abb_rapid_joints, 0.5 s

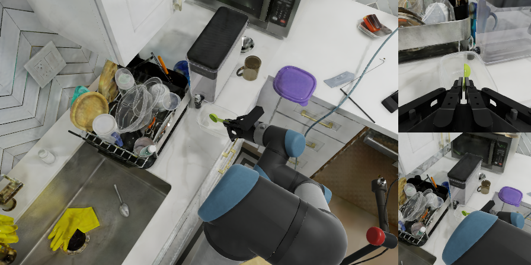R joints -233 -61 117 -159 -36 -74, 599 -246 102, 73 38 -57, 46 -89 0, 4. Camera 162 31 1048, 42 -15 -90, -35 -94 0
MoveAbsJ [-233.4,-60.9,117.0,-159.0,-36.0,-74.0], vmax, fine, tool0;
g_MoveTo 4.3;

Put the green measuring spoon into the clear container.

MoveAbsJ [-232.5,-56.7,116.7,-163.9,-36.1,-72.9], vmax, fine, tool0;
g_MoveTo 0.0;
